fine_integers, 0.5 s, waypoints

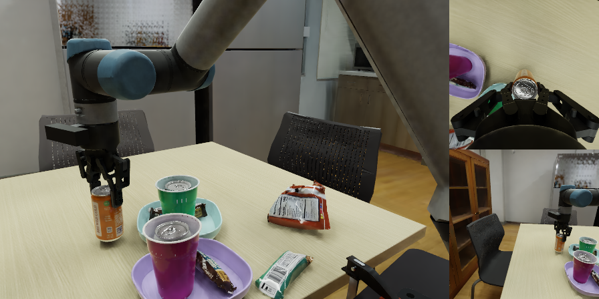R 646 168 105, 0 -1 -100, 97 26 0, 54. Camera 17 401 389, 72 -63 -28, -66 -75 0
64571,16773,10527,19092,24890,-67,5405

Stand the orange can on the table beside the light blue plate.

64476,16734,9475,19091,24889,-66,7192
